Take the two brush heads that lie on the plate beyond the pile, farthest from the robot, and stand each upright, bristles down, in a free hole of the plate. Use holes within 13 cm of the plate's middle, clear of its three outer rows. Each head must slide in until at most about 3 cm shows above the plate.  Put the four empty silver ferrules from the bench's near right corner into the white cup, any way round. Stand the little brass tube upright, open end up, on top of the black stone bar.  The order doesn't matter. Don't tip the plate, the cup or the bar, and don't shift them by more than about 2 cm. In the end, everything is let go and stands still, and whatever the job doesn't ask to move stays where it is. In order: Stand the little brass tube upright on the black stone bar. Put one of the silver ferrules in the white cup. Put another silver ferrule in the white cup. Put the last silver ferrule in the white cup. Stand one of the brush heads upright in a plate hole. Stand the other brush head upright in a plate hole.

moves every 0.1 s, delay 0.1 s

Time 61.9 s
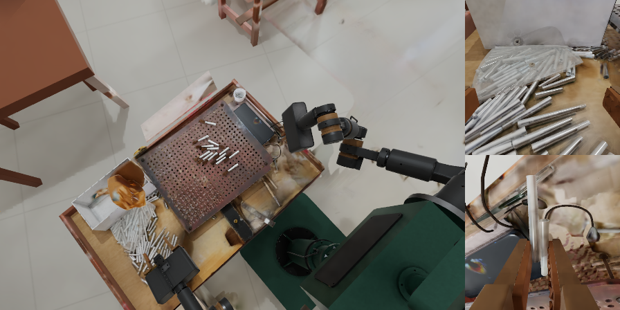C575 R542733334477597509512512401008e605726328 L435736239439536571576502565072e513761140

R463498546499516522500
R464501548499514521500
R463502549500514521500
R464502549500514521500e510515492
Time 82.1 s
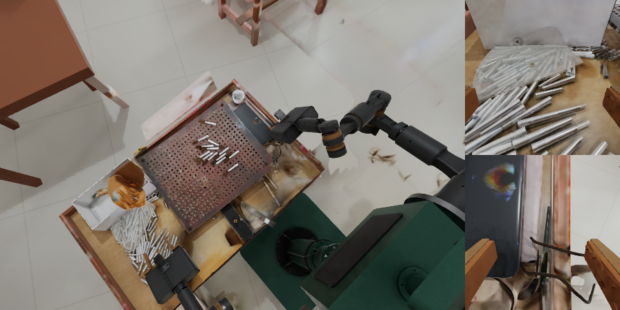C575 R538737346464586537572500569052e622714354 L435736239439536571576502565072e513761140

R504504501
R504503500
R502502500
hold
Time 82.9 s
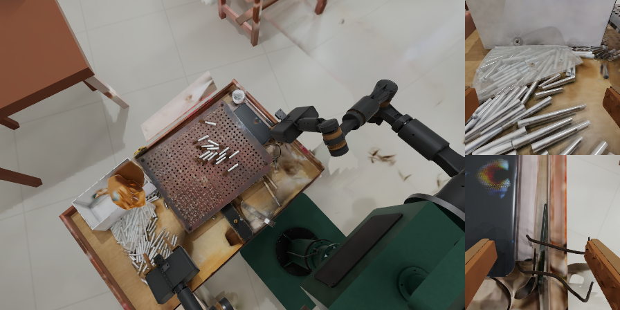C575 R539738347466586537573500568052e623707359 L435736239439536571576502565072e513761140

hold
hold
R501497497496508502500
R501494495493516504500
R501494494488529505494e479522475
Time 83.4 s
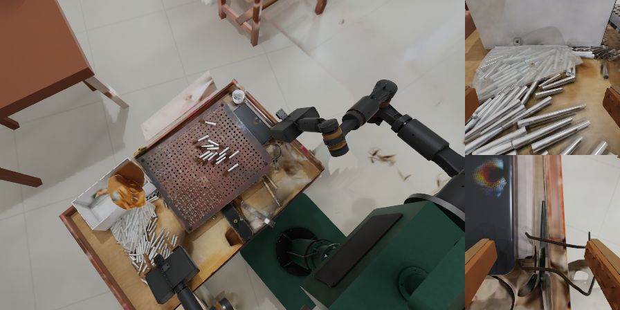C575 R540738346467587537579504561052e622708358 L435736239439536571576502565072e513761140

R502495493484539505494e472527465
R500497486481540505493
R500494486482541505495
R501494488482541505494
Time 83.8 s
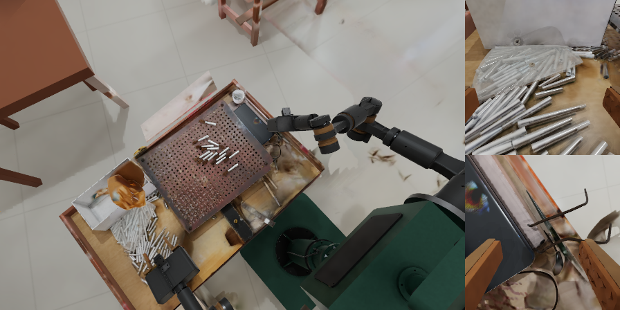C575 R541735343480593530598520503045e612715346 L435736239439536571576502565072e513761140

R500494487482541505495e478512468
R501495487482542504493e479512466
R500496484481541505495
R500497486482541505494
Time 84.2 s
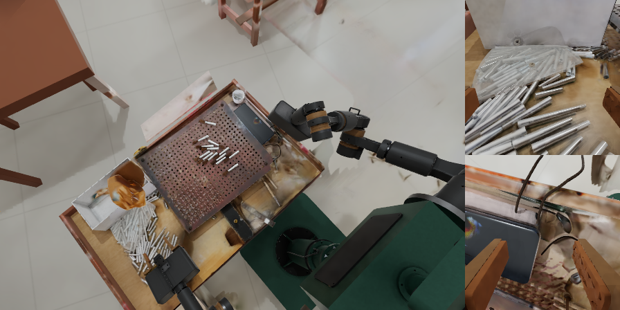C575 R542733338488598513575518437037e603719334 L435736239439536571576502565072e513761140

R499498485482541505495
R500502475489542504500
R500505466495544501500
R499509461497544500500
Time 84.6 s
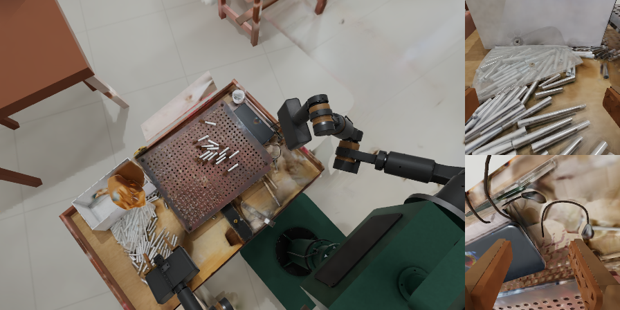C575 R542733328485599503507504400033e598724318 L435736239439536571576502565072e513761140

R499513459498544500500
R499518459498541500500
R499521460498538501500
R499516472498526501500
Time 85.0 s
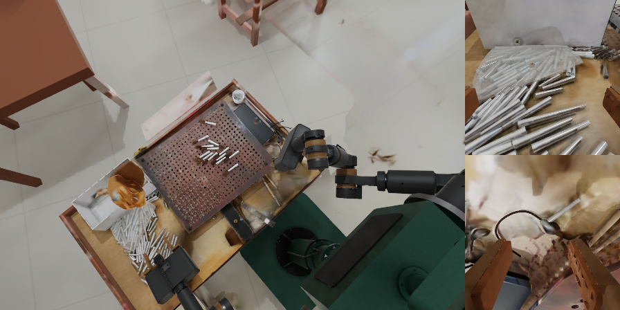C575 R542739313488599508450501414033e596729301 L435736239439536571576502565072e513761140

R500511483498514500500
R500506493500507500500
R500502498
hold
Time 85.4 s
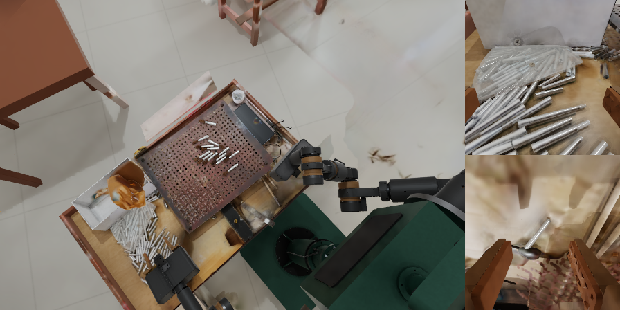C575 R542743307490599509433500426033e598732291 L435736239439536571576502565072e513761140

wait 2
R498507500
R496514500
R497518500
R498519502
